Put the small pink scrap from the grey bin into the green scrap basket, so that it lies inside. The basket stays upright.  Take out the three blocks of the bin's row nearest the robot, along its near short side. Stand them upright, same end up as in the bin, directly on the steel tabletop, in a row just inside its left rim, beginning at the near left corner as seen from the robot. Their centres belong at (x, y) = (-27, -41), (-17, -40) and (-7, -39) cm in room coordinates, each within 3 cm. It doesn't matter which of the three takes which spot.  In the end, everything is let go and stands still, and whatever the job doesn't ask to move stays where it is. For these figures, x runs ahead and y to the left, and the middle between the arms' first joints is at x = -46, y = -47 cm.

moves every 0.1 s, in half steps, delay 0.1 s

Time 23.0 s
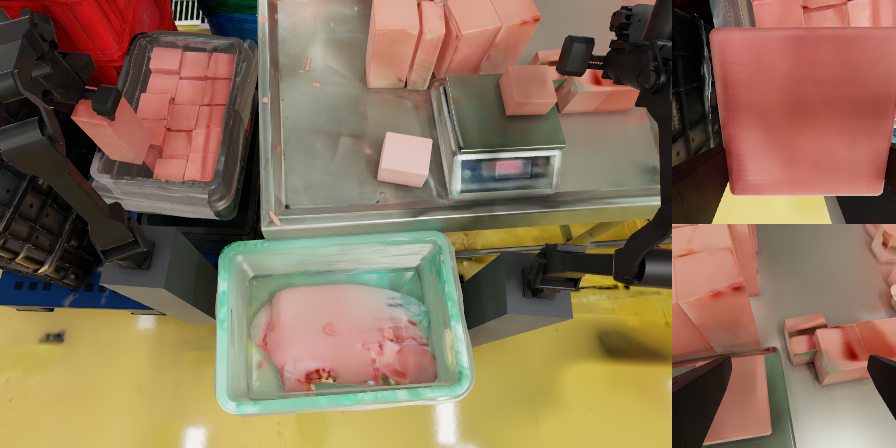C570 R623668396506564576600500492086 L369724394503600505598498480080

L605404502532524492490
L606404503534524490490
L608404505534524488490
L608402505534524488490
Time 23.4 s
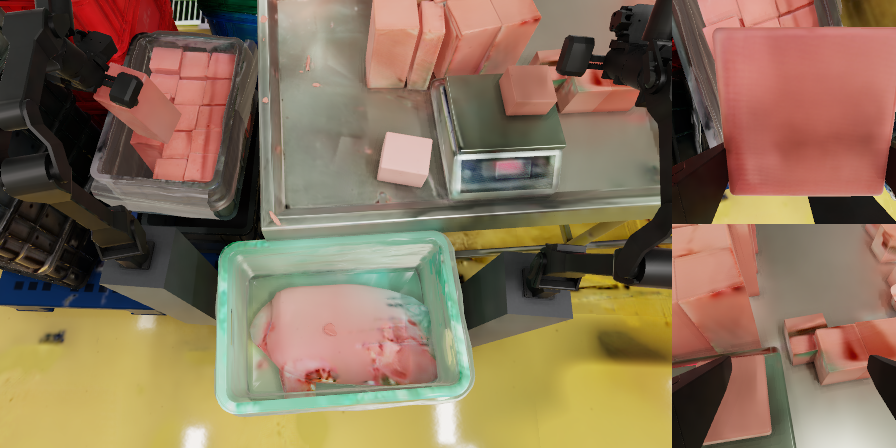C570 R623668396506564576600500492086 L391706395511597523593498464080

L609400503533524486490
L608400502533524486490
L608400502531524485490
L609400503532524482490
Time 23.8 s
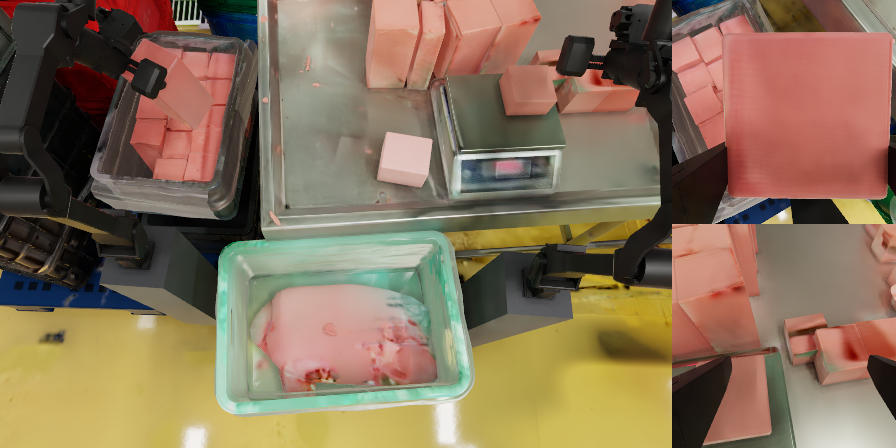C570 R623668396506564576600500492086 L412690396525589538586498448080

L611412502529526481490
L613422502527526483490
L613442502523526487490
L611456502520526486490
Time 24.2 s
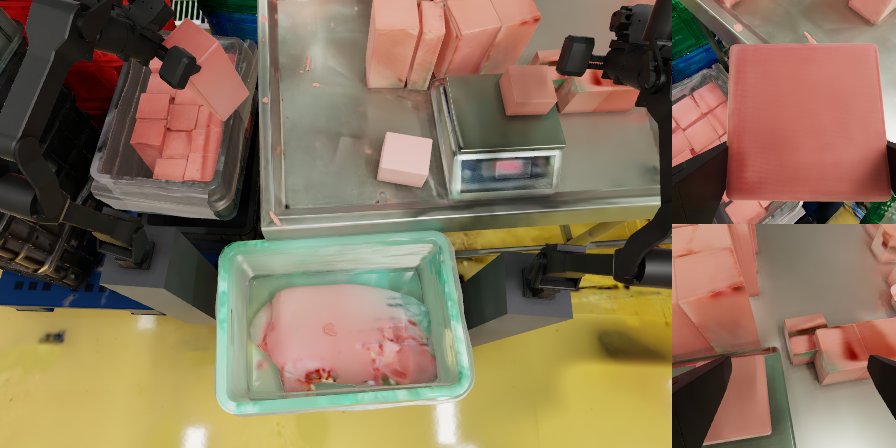C570 R623668396506564576600500492086 L435676397541579545575499434080

L608468505517528489490
L603474509515528490490
L591482519509528495490
L577490527504526499490
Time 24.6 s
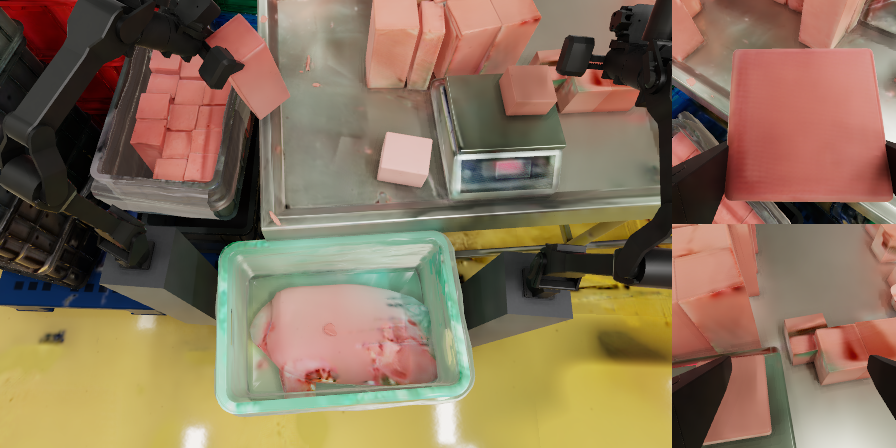C570 R623668396506564576600500492086 L457675398554574541561499421080

L571494532501524502490
L569496534503524503490
L568494532503526503490
L565492532504526502490
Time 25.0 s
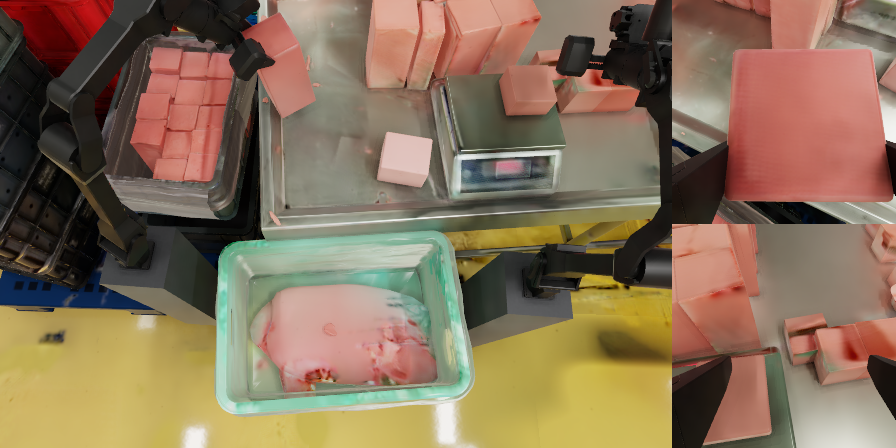C570 R623668396506564576600500492086 L471678405557577529546499411080

L550488523503518500490
L532486517504512499490
L514482507505506496490
L504478502505502496490
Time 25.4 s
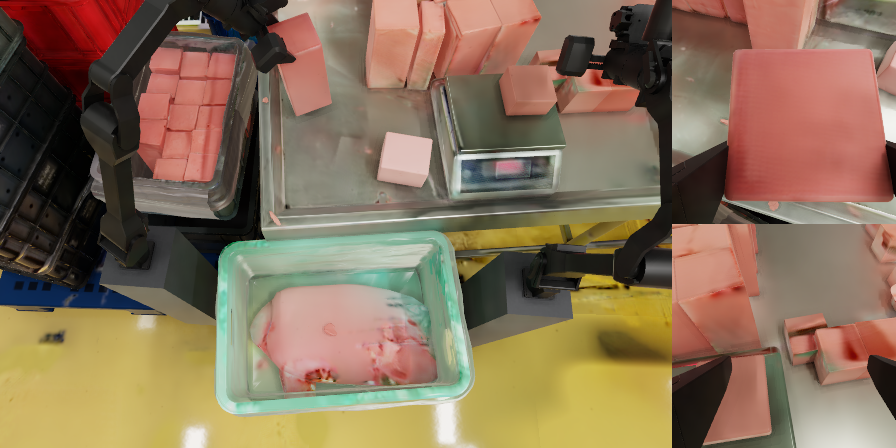C570 R623668396506564576600500492086 L480681409558579521535498406080

L500480500505500496490
L500478500506500495490
L497478500505500496490
L497476500505500496490
